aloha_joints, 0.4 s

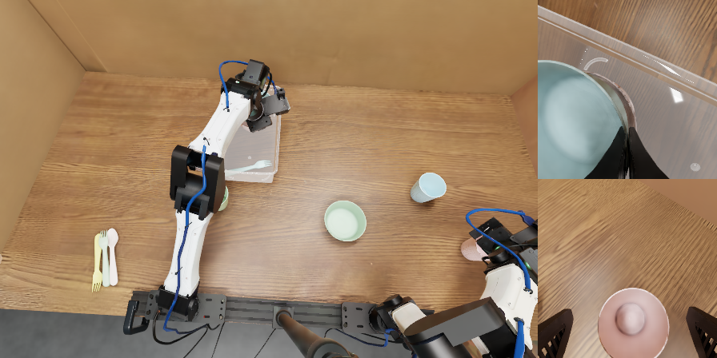R joints -58 73 39 -14 -6 -6, 201 -536 132, 46 -52 -72, -75 -66 0, 93. L joints -15 140 127 -55 5 51, 545 94 88, 33 -18 -93, -88 -41 -23, 3. Camera 29 50 862, 38 1 -92, 6 -100 1
[-0.257, 2.450, 2.214, -0.965, 0.082, 0.890, 0.03, -1.020, 1.275, 0.678, -0.239, -0.113, -0.101, 0.99]

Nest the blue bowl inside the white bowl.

[-0.254, 2.498, 2.227, -0.956, 0.066, 0.879, 0.00, -1.020, 1.275, 0.678, -0.239, -0.113, -0.101, 1.00]
